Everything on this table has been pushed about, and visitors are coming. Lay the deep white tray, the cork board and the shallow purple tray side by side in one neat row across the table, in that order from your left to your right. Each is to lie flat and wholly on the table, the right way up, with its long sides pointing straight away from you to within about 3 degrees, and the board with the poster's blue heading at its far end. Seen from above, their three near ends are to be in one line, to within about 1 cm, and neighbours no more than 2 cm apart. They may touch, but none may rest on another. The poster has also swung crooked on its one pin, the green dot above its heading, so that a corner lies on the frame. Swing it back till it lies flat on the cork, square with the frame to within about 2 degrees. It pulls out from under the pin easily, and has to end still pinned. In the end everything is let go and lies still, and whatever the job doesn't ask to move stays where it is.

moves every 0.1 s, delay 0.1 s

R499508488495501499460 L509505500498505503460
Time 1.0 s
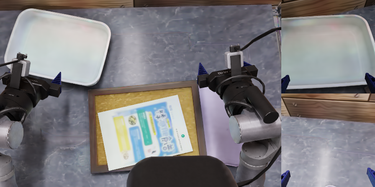C576 R558724331483556581598501520104e574722226 L426729325519559579597500476103e418714213

R498516476491501498460 L517511500496510505460
R495526461486502497460e515498489 L528517501493516508460
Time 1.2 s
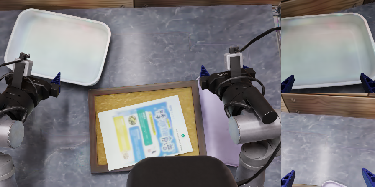C576 R558726327484560579598501519081e574722225 L429730325521561577596502472081e418713214

R495533451482503497469e520498488 L533522501491519511460
R495535447480502495481 L537522502490521511460
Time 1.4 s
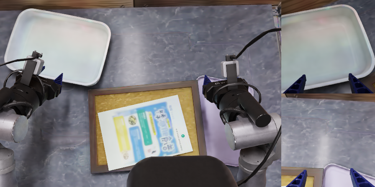C576 R557732319487568572599501516053e576722223 L434734326526566570592506460052e416712218

R495535447480502496493 L535522501490521511460
R494535447480502497500e546486501 L534521501490521512472
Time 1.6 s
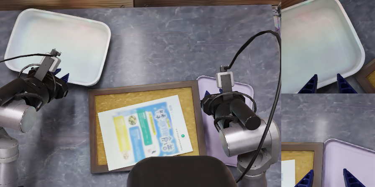C576 R557739308492579561599499515041e579721222 L442739326530574561584510446020e414710225

R494535446480503496500e589464522 L534522501490522512489
R499537444479501493500e579459530 L534521502491522511500
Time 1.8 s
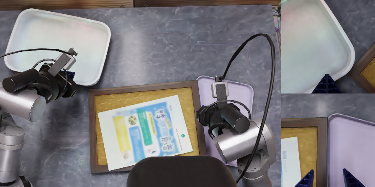C576 R555746297493586550599501511041e588718223 L449744326532580550574512433000e414708233

R498540442478500494500e546468526 L533521501490521511500
R499537453483500495500 L534521501490521512500
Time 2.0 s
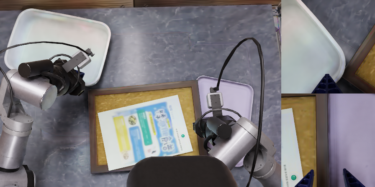C576 R555754286498593536599498510041e602711228 L455748326533586539561512422000e416705241

R498533464487501496500 L536521501490521512500
R498527474491501498500e504497502 L536523501490521511500
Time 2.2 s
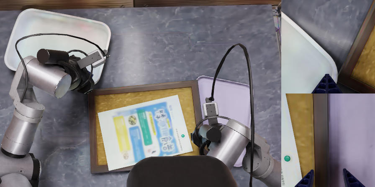C576 R555761277501597526599496510041e605709230 L462752327530591528547511413000e420703250

R499521482494501499500e509492506 L536524501490521511500
R501510493 L532526500491518511500
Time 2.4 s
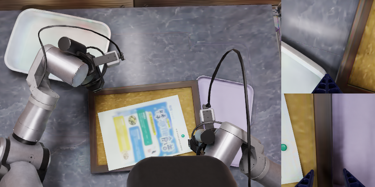C576 R555766272502598520599496509041e605708230 L470757327527595517532507406000e427700258

R499503498 L529527500492516510500e536483529
Re508491512 L520525500495512507500e528485521
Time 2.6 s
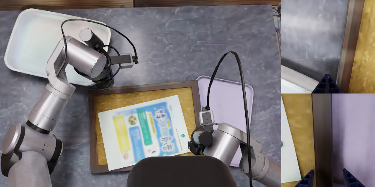C576 R555768271503598519599495509041e606707231 L477763327522597507520503402000e434697265

Re510488514 L512520502497508505500
R502500501 L506512500498503502500
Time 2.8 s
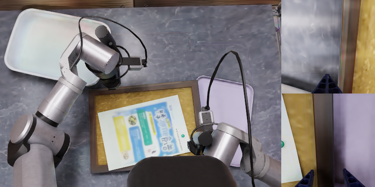C576 R554768271503598519599495509041e607706233 L480767327518598503512501401000e439695268

L503503500
hold
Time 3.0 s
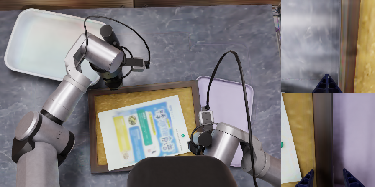C576 R554768271503598519599495510041e608705234 L481769327517599501510500400000e442694269

hold
hold
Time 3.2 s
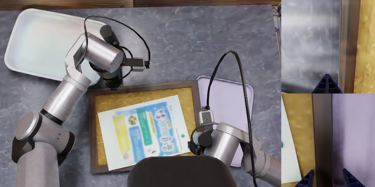C576 R555768271503598519599495509041e608705234 L481769327517599501510500401000e442694269

hold
hold
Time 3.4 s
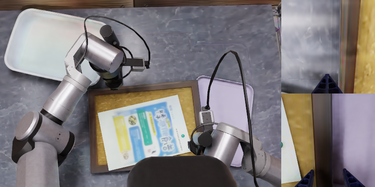C576 R555768271503598519599495509041e608705234 L481769327517599501510500401000e442694269

hold
hold
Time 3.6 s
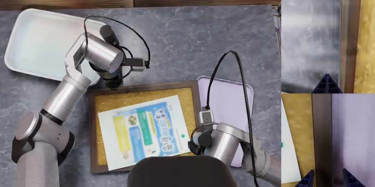C576 R555768271503598519599495509041e609705234 L481769327517599501510500401000e442694269

R499502500
R498505499
R498507500
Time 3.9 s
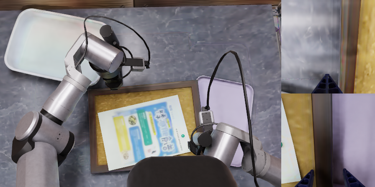C576 R555768271503598519599495509041e609705234 L481769327517599501510500401000e442694269

R497508499e503493512
R499507499e505491514
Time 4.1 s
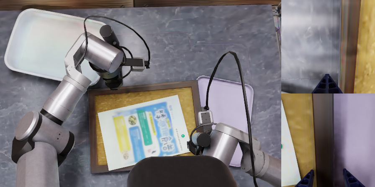C576 R554770271503598519599495509041e609704235 L481769327517599501510500401000e442694269

R501505501
R500504501
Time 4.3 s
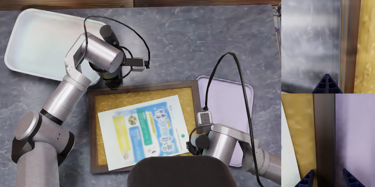C576 R554771271503598519599495509041e610702237 L481769327517599501510500401000e442694269

R500502501
hold
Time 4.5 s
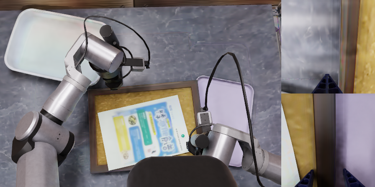C576 R554772271503598519599495509041e610702237 L481769327517599501510500401000e442694269

hold
R500500500
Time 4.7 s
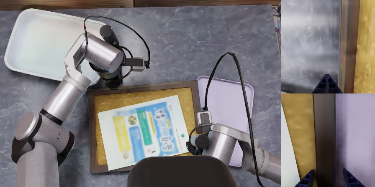C576 R554772271503598519599495509041e610702237 L481769327517599501510500401000e442694269

hold
R500499500500501499460
R500499500500501499460
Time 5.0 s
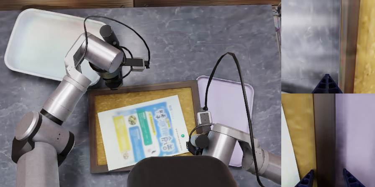C576 R554772271503598519599495509034e610702237 L481769327517599501510500401000e442694269

R500499499500500500474
R500500500500500500476
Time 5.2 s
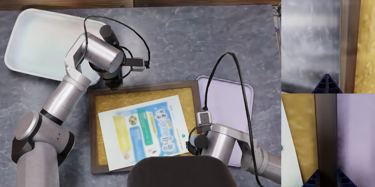C576 R554771271504598519599495509026e609703237 L481769327517599501510500401000e442694269

R500500500500500500476
R500500500500500500476
hold
R500501500
R500503500
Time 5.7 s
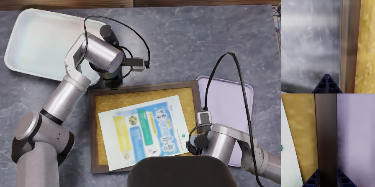C576 R554771271504598519599495509026e609703237 L481769327517599501510500401000e442694269

R500503500
R500500500
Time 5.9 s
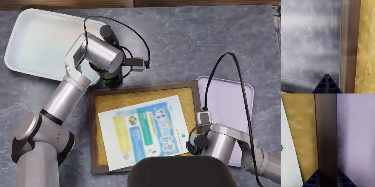C576 R554772271503598519599495509026e609703237 L481769327517599501510500401000e442694269

hold
hold
hold
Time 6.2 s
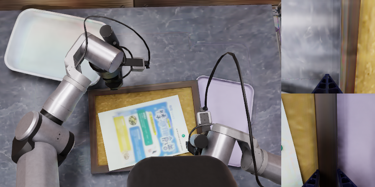C576 R554772271504598519599495509026e609703237 L481769327517599501510500401000e442694269

hold
hold
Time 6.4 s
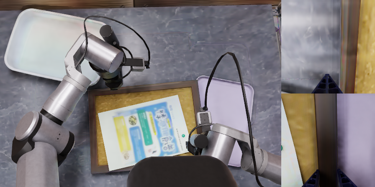C576 R554772271504598519599495509026e609703237 L481769327517599501510500401000e442694269

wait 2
L499506500
L498511500500501500500
R500497500 L499515499
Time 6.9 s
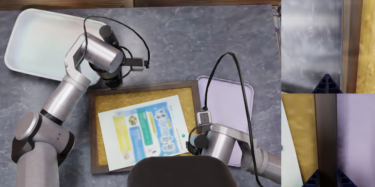C576 R554772271504598519599495509026e609703237 L481770328517599502510500401000e442695269

R500494500500500499490e502492514 L502515499499501499500
R499492500500500498490e501491519 L502512497500500497500
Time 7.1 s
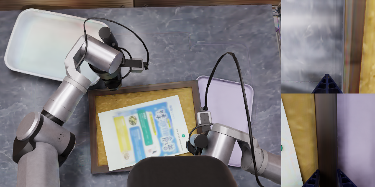C576 R554771271504598518599494508026e609702238 L480773328517599502509500400000e442695269

R499490502501499497490 L501507496500500497500e491499499
R500492504501497498490 L497502494500498498500e485498498
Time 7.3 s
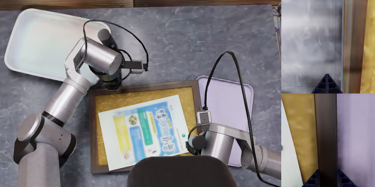C576 R554769271506598519599493508026e610701242 L481776327519598502509500400000e442696268

R500495507500495499490e503488517 L491499495500496500500
R501498514500492499490e506482520 L489499491500493499500
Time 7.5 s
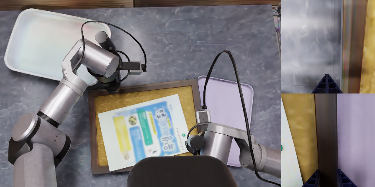C576 R554768271506598519599491511026e609700244 L480776326520598502512500401000e438695268

R503499521501490499490 L485500488500490499500
R503500526501487500490 L480500486500487500500
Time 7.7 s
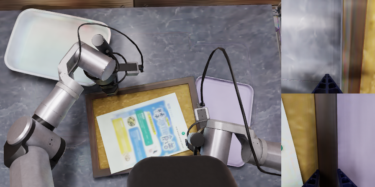C576 R554768275506598520598491517026e610696248 L477776324520598504518500402000e435697265

R502500530500484500490 L478500484500485500500
R501499534501484500490 L478499482500484500500
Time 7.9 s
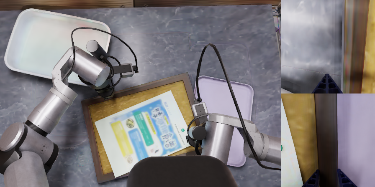C576 R554768280503598520596491528026e611694250 L473776321520598506528500404000e430698262

R500498536501484500490e500484518 L479499480500484500500
R498498538500483500490e496486519 L481499480500484500500
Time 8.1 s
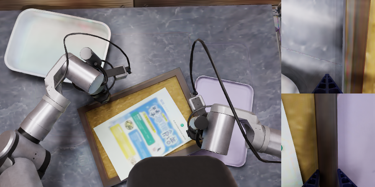C576 R554768286501598520591491540026e611691253 L468776318518598508540500408000e425700257

R496499539501483500490 L481500480500483500500
R493499539501484500490 L483499480500483499500
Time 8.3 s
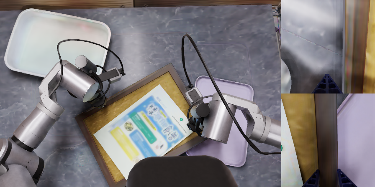C576 R553768294498598520585491552026e610688257 L464776313517598511551500414000e421702252

R491499538500483500490 L484499479500483499500
R489499537500483500490 L487499478500483500500
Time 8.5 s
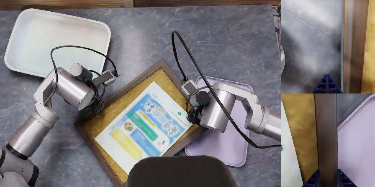C576 R551768301496598520578491562026e607687261 L461776309516598513562500422000e417703247

R488499536501484500490 L489500477500483500500
R486499534501484500490 L492500475500484500500
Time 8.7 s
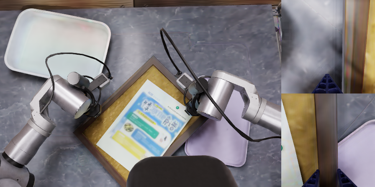C576 R549768308493598519569491572026e604686264 L458776305514598515572500430000e415704242

R485500532500483500490 L492500473500483500500
R484501529500483501490 L495499471499483500500
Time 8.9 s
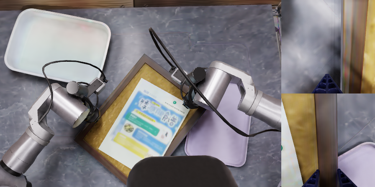C576 R546768315491598518560491580026e600686268 L456776300512598517580500440000e413705237

R483501526500484501490 L496500468499483500500
R481502522499484500490 L500500467499483500500
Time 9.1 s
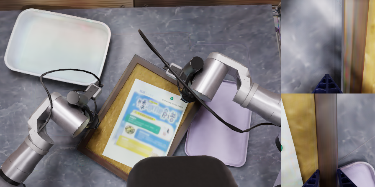C576 R542768320488598516549491587026e596685271 L455776294510598518587500451000e412707231

R479503521499483500490 L503501464499484500500
R478504518499484501490e473503511 L506501465499484500500
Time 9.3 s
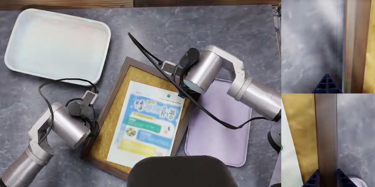C576 R538769324486598514537492593026e591685274 L455776287507598518593501463000e412708225

R478505516499484501490e472503510 L507501463498484500500e500504477
R479505512498486501490 L510502466497485499500e501503483
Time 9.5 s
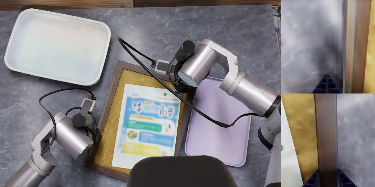C576 R534770327484598511525493597026e585685276 L456776280504598518597501475000e413710220

R481505511498487500490 L509502470498487500500
R485506508498489500490 L511502474498489500500
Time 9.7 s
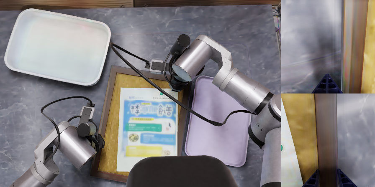C576 R529771329482598508515495599026e580686277 L457777274502598517599500486000e413710217

R488506507498490500490 L514502475497490500500
R492506505499492500490 L512502481497492500500
